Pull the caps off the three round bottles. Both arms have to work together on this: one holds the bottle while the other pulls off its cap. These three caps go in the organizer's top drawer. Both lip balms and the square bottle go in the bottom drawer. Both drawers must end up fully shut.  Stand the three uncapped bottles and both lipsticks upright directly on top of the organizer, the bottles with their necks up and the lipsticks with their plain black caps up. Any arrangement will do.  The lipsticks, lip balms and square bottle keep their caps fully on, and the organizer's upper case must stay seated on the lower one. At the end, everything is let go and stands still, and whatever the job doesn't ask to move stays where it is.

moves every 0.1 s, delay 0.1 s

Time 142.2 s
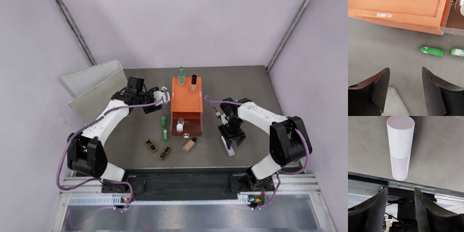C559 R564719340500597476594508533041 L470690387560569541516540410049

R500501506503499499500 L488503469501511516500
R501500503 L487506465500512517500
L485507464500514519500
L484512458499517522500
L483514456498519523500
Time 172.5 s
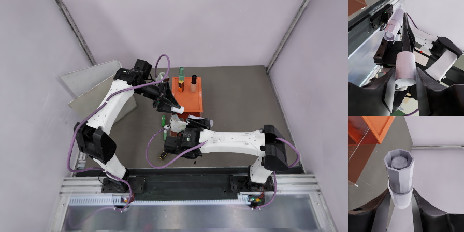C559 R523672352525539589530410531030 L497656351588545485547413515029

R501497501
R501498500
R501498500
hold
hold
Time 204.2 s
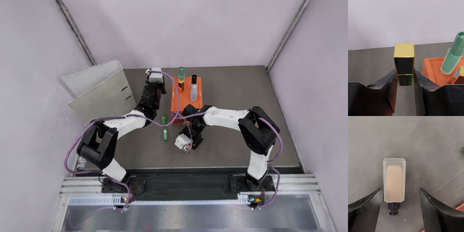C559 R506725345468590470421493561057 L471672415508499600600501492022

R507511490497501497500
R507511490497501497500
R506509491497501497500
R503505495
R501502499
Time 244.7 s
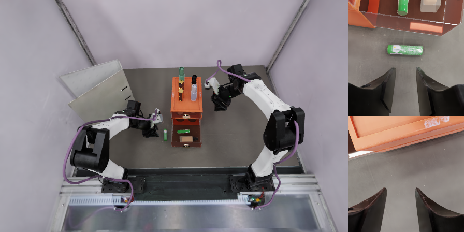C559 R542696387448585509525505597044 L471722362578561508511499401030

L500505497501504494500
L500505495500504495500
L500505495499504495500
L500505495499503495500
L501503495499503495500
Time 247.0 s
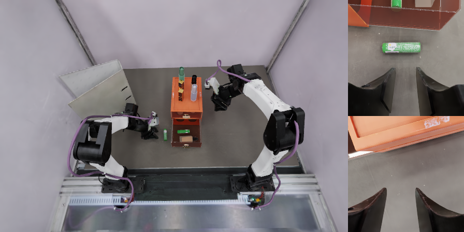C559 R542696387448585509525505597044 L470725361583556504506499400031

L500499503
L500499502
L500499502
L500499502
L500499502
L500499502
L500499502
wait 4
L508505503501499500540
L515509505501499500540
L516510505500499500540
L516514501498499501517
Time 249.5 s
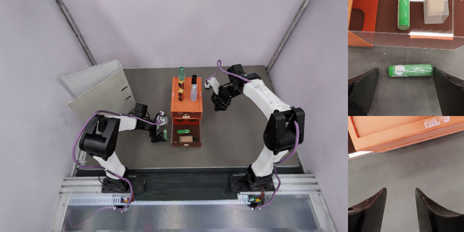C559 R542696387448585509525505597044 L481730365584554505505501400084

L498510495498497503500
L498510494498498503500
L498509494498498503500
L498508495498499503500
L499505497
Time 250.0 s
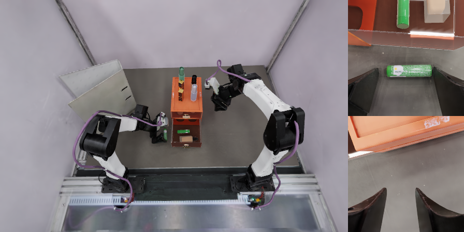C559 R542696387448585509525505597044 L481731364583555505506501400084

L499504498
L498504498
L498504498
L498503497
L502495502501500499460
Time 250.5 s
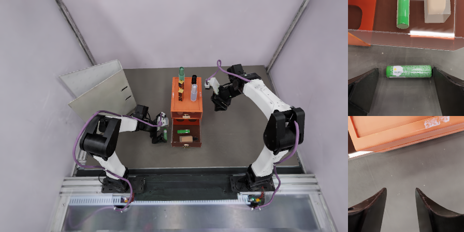C559 R542696387448585509525505597044 L481731364583555506507501400084

L507487507503501496460
L506487507503501496460
L506488506503501496460
L505488507503501496460
L505488507503501496460
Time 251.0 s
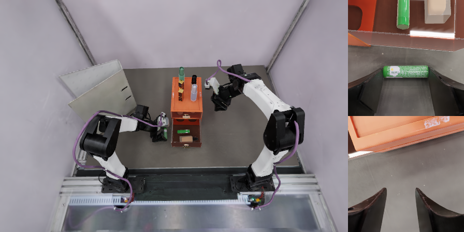C559 R542696387448585509525505597044 L481731364583555506507500400067

L494491501501501499490
L483494496499500501490
L473483495498496501490
L465472495497493501490
L472459497497486500490
L483452497498481499490
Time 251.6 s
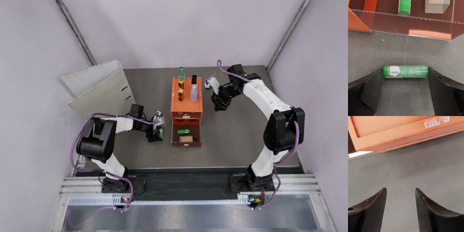C559 R542696387448585509525505597044 L472727363581557510514497401067

L498449498497477498490
L504452497494473497490
L512457498492472497490
L517459500492470497490
L521461504493468497490
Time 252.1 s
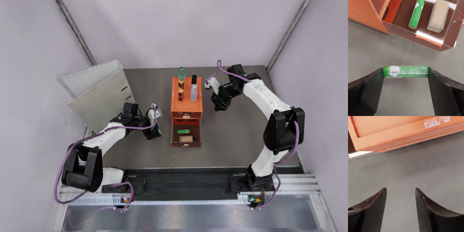C559 R542696387448585509525505597044 L474710362576558530540494409067

L524460508494467497490
L527459513497465497490
L530456518499464497490
L531458519500463496490
L531461519500463496490
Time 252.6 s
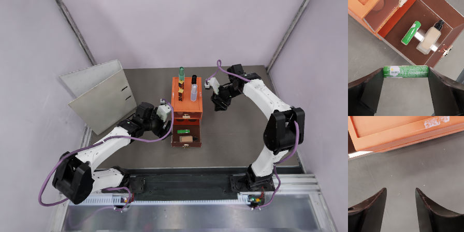C559 R542696387448585509525505597044 L486701359562563547567489426067

L530472519499462497490
L529480517498462497490
L526486517499462497490
L524489516499462497490
L522494517500462496490
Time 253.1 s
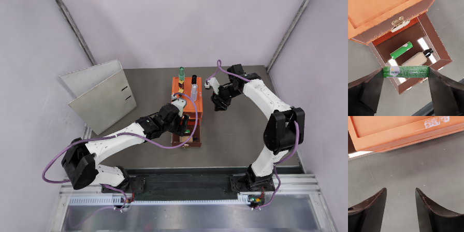C559 R542696387448585509525505597044 L499699360541567562588487455067

L520500516500463496490
L514509514501463496490
L510515513501464497490
L505518512502469497490
L501518512503475496490
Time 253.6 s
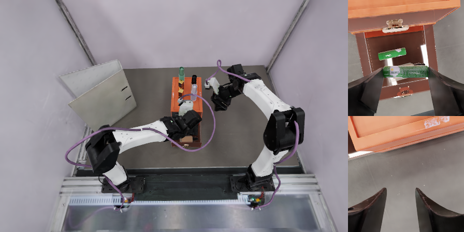C559 R542696387448585509525505597044 L506707360518571568598488487067

L498507512504483496490
L498495512505489496490
L499490510505493497490
L499489509505495498490
L500499509505496498490
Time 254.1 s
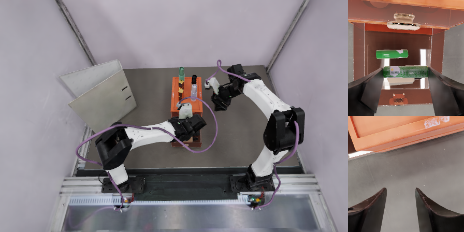C559 R542696387448585509525505597044 L505713361508571570599487503067

L500507508505497499490
L500509507504498499490
L500514506503498499490
L501512506503499499490
L502511506504499498490
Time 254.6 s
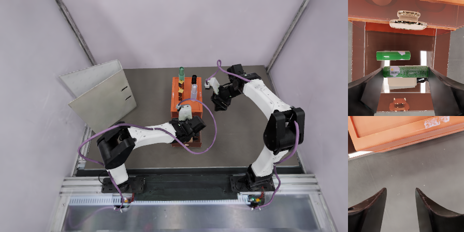C559 R542696387448585509525505597044 L505717361506570571599487504067

L502510506504499498490
L501505506503499498490
L502502507503499498490
L502502507503499498490
L501505506503499499490
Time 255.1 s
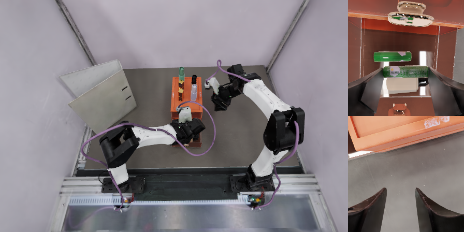C559 R542696387448585509525505597044 L505721362507570571599486504067

L500508505
L500507505
L500502506503499499490
L500499506503499499490
L500497505503499499490
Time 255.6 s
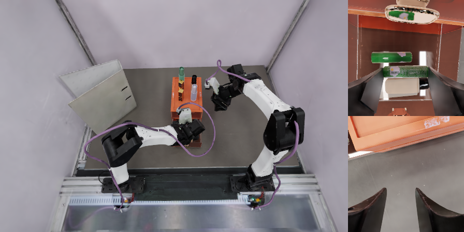C559 R542696387448585509525505597044 L506724362507570571599486504067

L499497505503499499490
L499497505503499499490
L499497505
L500497504
L500497503
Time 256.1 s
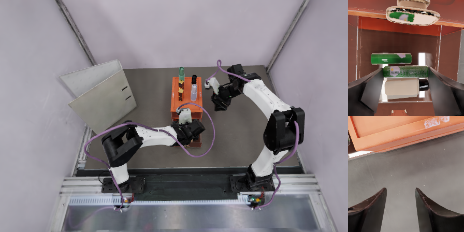C559 R542696387448585509525505597044 L506724362507568573599485504067

L500498501
hold
hold
hold
L499499499500500501514
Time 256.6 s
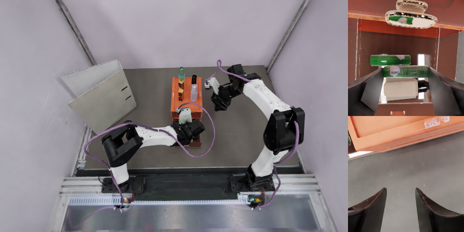C559 R542696387448585509525505597044 L506723363507568573599485504067

L499499499500500500514
L499499499499500500513
hold
hold
hold
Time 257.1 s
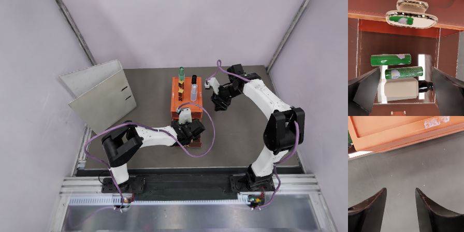C559 R542696387448585509525505597044 L506723363507568573599485504079

hold
hold
hold
L501478500
L502458500
L503436497502504499500
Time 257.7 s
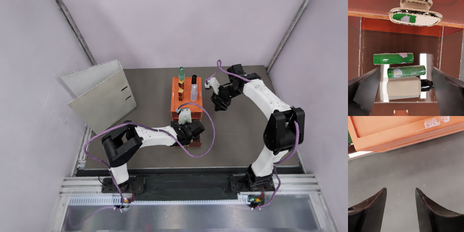C559 R542696387448585509525505597044 L504723362505569573599487505079

L504423494504507497500
L500439479505511500500
L497460466505513503500
L498477457505514505500
L496492469504510506500
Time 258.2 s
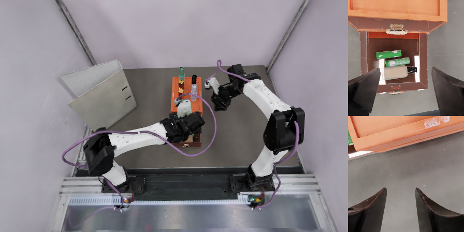C559 R542696387448585509525505597044 L507696355519563576598481492079

L493505471505507506500
L494513469506506506500
L495518462508507505500
L500510469507506502500
L501511475509503499500
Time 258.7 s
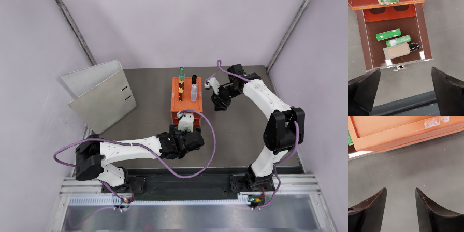C559 R542696387448585509525505597044 L505701340524561575597491476079

L502514478510502497500
L501523474511503498500
L503519478508502497500
L504521486509501496500
L503526492511501495500
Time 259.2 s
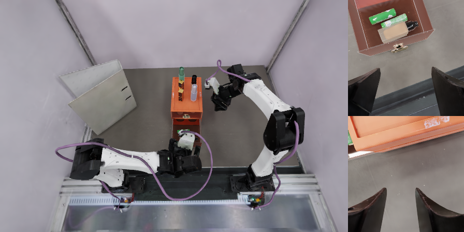C559 R542696387448585509525505597044 L504707330529556578595496468079

L500537491512503498500
L499542498513505500500
L501539508513505499500
L504526523512504497500
L508513531510503496500
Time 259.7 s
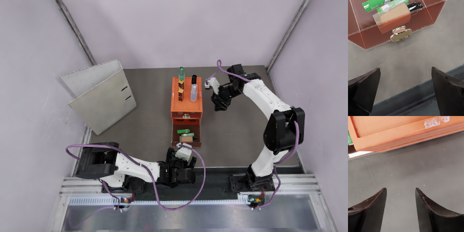C559 R542696387448585509525505597044 L499724329533548581592504461079

L513499527507501494500
L515495515505502494500
L513497503502503496500
L508502500
L504506510
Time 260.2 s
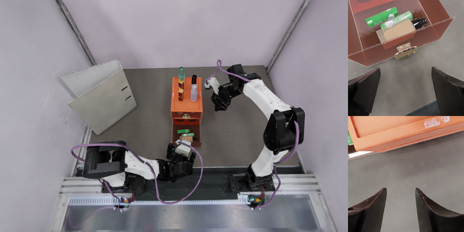C559 R542696387448585509525505597044 L502722336535541585592501461079

L504507521
L504507534
L505505541
L508503529500503500500
L510501530500504499500
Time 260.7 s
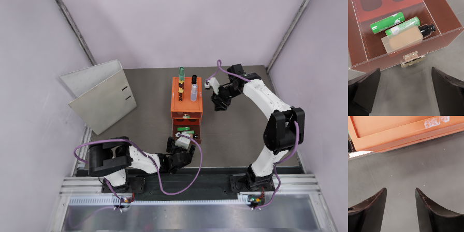C559 R542696387448585509525505597044 L500724348531542585593503464079

L514499533500505499500
L515497528500505497500
L515495535501504497500
L517494536501505496500
L517494530501504496500
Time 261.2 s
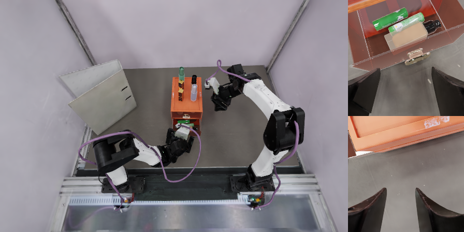C559 R542696387448585509525505597044 L500726359532543584593505463079

L517493536501503496500
L517493537501504496500
L517494531501504496500
L515494527501504496500
L514495518502504496500
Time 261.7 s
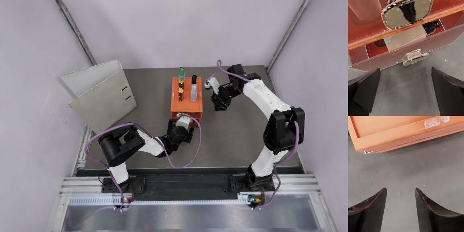C559 R542696387448585509525505597044 L500726371531544584593504464079

L515495517501504496500
L513495521502503496500
L513494517502503496500
L512493512502503496500
L512493507502503496500
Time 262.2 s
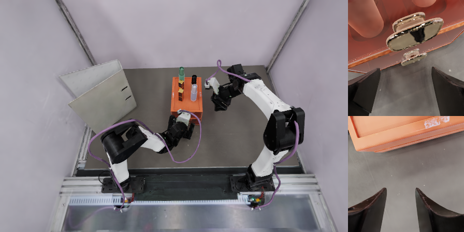C559 R542696387448585509525505597044 L501726375533544584592504462080

L511493507502502495500
L511493499502502495500
L510493490502501495500
L509493479502501496500
L506493473502500496500
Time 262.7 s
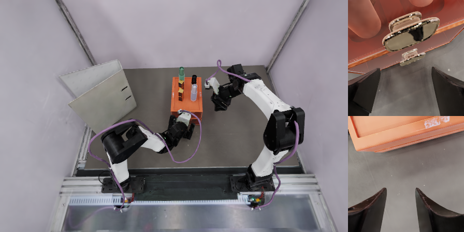C559 R542696387448585509525505597044 L503726374534544583591504460080

L501494471501499496500
L498491478501497495500
L497490486501496495500
L497492488501496496500
L497495488501496497500
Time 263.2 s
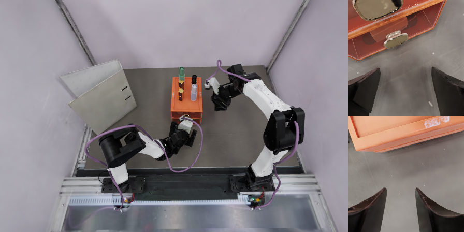C559 R542696387448585509525505597044 L504725365537543583591503458080

L496497488500497498500
L496497488500497498500
L495496489500497498500
L495497488500497498500
L495498490500497498500
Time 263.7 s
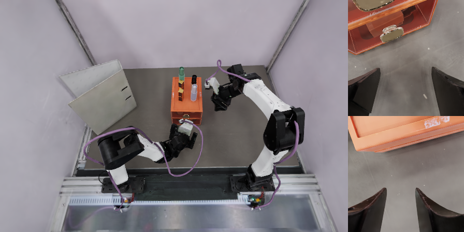C559 R542696387448585509525505597044 L505725361537542583591503458080

L494499493500497499500
L494499496500497499500
L495498497500497499500
L496497497
L496498497
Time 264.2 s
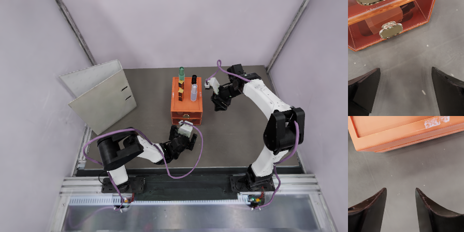C559 R542696387448585509525505597044 L504725360536542583591503459080

L496498497
L497500499
L498501499
hold
hold
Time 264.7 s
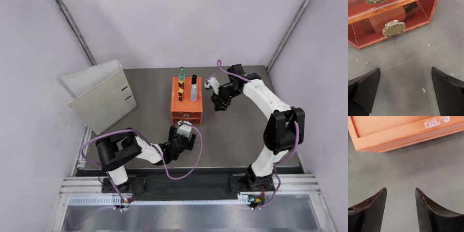C559 R542696387448585509525505597044 L503724360535541584592502461080

hold
hold
hold
hold
hold
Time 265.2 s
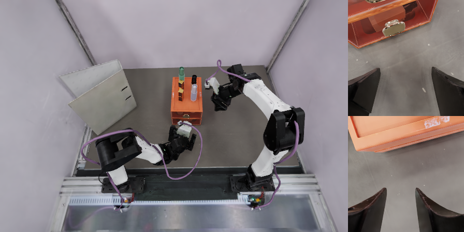C559 R542696387448585509525505597044 L503724359535541584592502461080

hold
hold
hold
hold
hold
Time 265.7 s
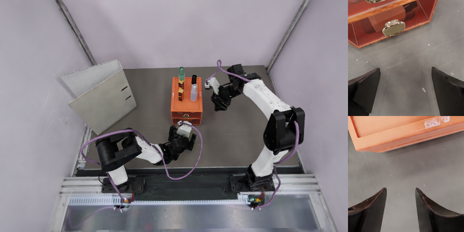C559 R542696387448585509525505597044 L503724359535541584592502461080

hold
hold
hold
hold
hold
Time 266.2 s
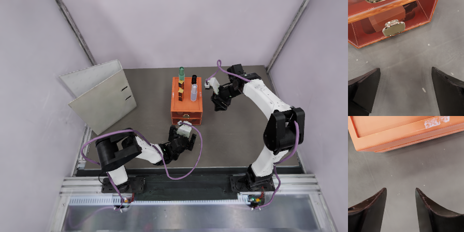C559 R542696387448585509525505597044 L503724359535541584592502461080

done
